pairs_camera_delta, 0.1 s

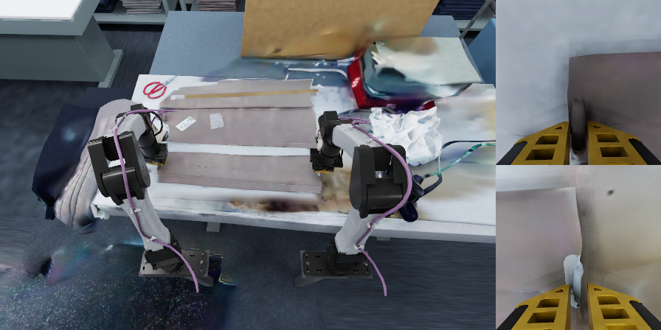R 259 16 953, 2 46 89, 100 4 -4, 8. L -325 -11 981, 1 48 87, 100 5 -4, 8. Camera 880, -2 -47 -88

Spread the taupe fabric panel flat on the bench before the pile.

R: position x=+0 y=+2 z=+0 rotation rx=-0.9 ry=+0.0 rz=-0.1 grip=-8 | L: grip=-8
